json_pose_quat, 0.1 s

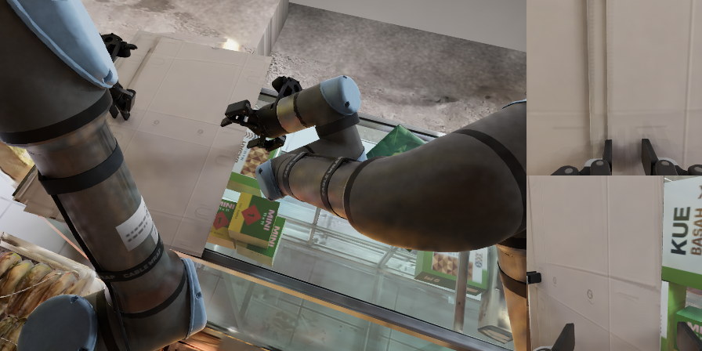R 530 250 42, -4 74 -67, 4 -67 -74, 88. L 509 555 25, 1 -6 -100, 6 -100 6, 29. Camera 5 -2 811, 49 17 -86, 32 -95 0
{"right": {"position": [0.530, 0.250, 0.042], "rotation": [0.406, -0.914, -0.028, 0.008], "gripper": 0.088}, "left": {"position": [0.509, 0.555, 0.025], "rotation": [0.029, 0.999, 0.030, 0.004], "gripper": 0.029}}

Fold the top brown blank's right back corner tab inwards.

{"right": {"position": [0.529, 0.265, 0.039], "rotation": [0.408, -0.912, -0.028, 0.008]}, "left": {"rotation": [0.029, 0.999, 0.030, 0.005], "gripper": 0.030}}
